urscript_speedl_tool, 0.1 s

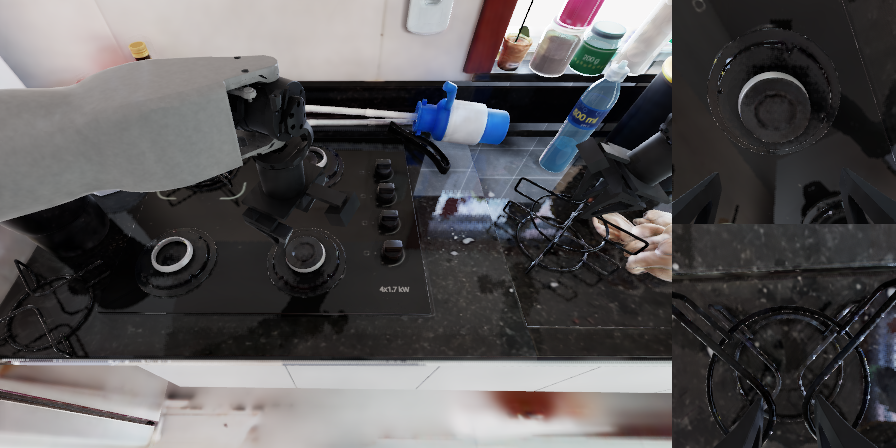R 424 442 358, -33 94 1, 5 0 100, 32. L -70 420 304, 1 100 -1, -46 -1 -89, 73. Base. Head 0 54. Camera 542, 0 81 59, 100 0 0

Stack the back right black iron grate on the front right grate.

speedl(in_tool([-0.012, 0.000, 0.024, -0.01, 0.04, 0.00]), a=5) # right
rq_move(255) # right
speedl(in_tool([0.008, -0.010, 0.007, 0.03, -0.01, 0.00]), a=5) # left
rq_move(45) # left
set_base([0.000, 0.000, 0.00])
set_head([0.00, 0.00])
